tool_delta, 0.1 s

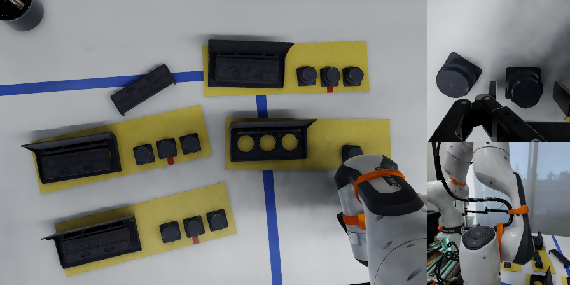R 395 944 -92, 0 100 -1, -53 0 85, 69. Camera 966, 6 100 5, 100 -6 0

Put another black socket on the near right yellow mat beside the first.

R499501500500500501461
